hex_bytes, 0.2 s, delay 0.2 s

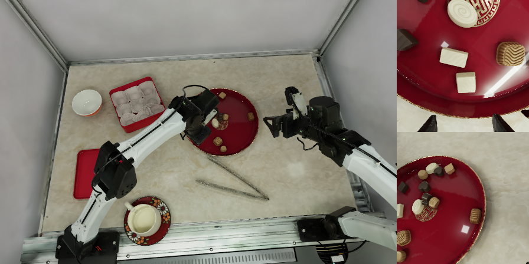R 262 743 378, -44 63 63, 89 20 42, 90. L -6 853 360, 11 98 13, 72 1 -69, 50. Camera 927, 0 92 40, 100 0 0

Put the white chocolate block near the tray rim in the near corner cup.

8008008008008008000008078058A5800800800760
